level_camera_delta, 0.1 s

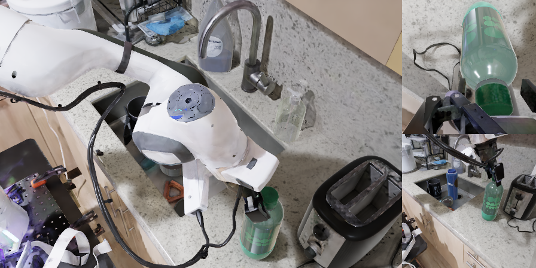R 129 742 420, 42 91 3, -7 0 100, 71. Camera 969, 0 78 63, 100 0 0

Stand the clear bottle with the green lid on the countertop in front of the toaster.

R505492501500501500499
